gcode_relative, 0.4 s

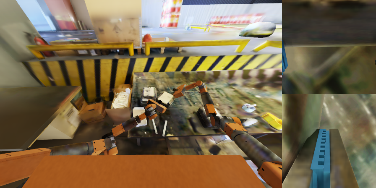R 715 -331 97, 37 51 -78, 82 -57 1, 0. L 576 -188 81, 58 -50 -64, -66 -76 0, 64. Base. Camera 59 -1 704, 74 1 -67, 0 -100 -2

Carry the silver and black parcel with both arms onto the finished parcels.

T1 G91 G1 X-4.4 Y-8.0 Z7.7 A-0.3 B-0.9 C-1.7 S0.0
T2 G91 G1 X-2.7 Y-3.6 Z5.2 A1.2 B1.3 C-1.0 S64.4
